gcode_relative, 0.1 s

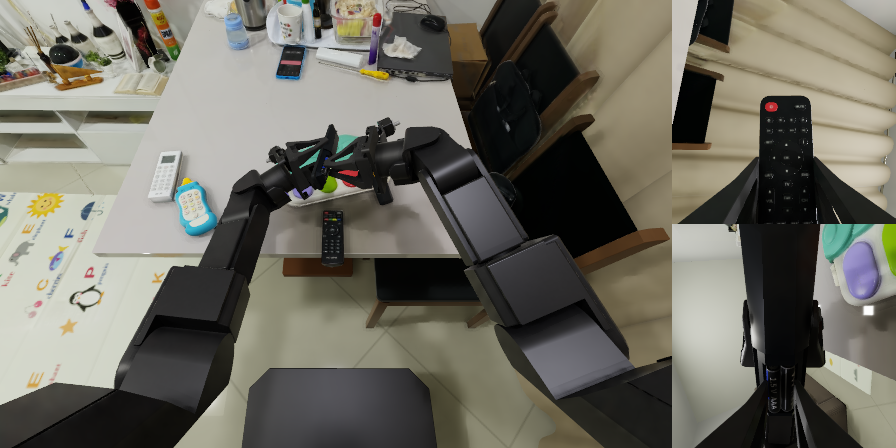R 579 27 193, 16 91 -39, -16 -37 -92, 19. L 633 39 179, 47 -84 27, 16 38 91, 40. Base. Camera 219 25 611, 50 -1 -87, 0 -100 1

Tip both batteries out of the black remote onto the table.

T1 G91 G1 X-1.6 Y2.1 Z-2.6 A-0.2 B0.3 C0.0 S15.1
T2 G91 G1 X-2.5 Y-4.6 Z0.8 A-0.1 B0.0 C-0.8 S0.0
